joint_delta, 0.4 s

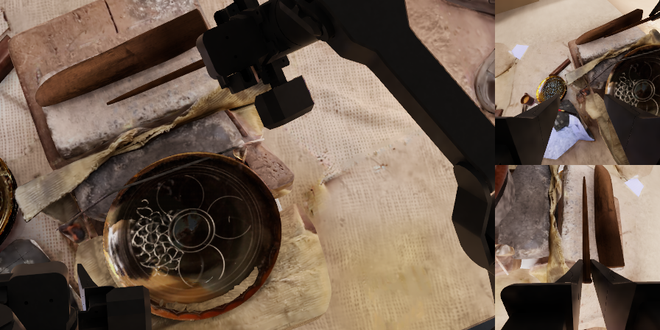R joints 18 121 129 -71 -21 -75, 451 -21 375, 30 47 -83, 93 5 37, 7. L joints 8 55 65 -52 12 22, 277 231 419, 76 -11 -65, -27 -95 -15, 56. Camera 93 97 1193, 27 -11 -96, -38 -92 0

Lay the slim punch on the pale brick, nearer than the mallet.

R517507482530507513493
